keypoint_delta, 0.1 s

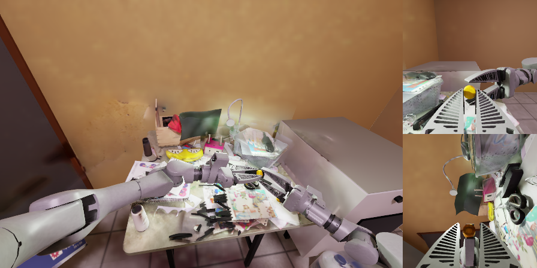R 267 512 470, -68 -7 73, -13 99 -2, 44. L 238 508 472, 98 14 14, 14 0 -99, 25. Base. Camera 648, 1 55 83, 100 -2 0

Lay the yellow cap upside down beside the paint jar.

R498500501501496501500505501 L500500500497500525503500475
